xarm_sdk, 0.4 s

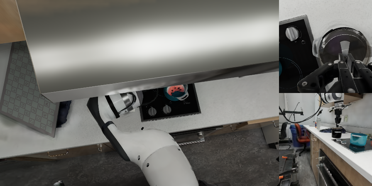R 641 173 124, 1 0 -100, 22 98 0, 12. Camera 333 131 1084, 31 -4 -95, -15 -99 -1
arm.set_servo_cartesian([641.0, 173.0, 123.7, -179.9, 0.7, 167.4])
arm.set_gripper_position(116)

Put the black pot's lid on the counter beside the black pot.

arm.set_servo_cartesian([642.1, 173.2, 135.3, -179.9, 0.0, 167.3])
arm.set_gripper_position(2)
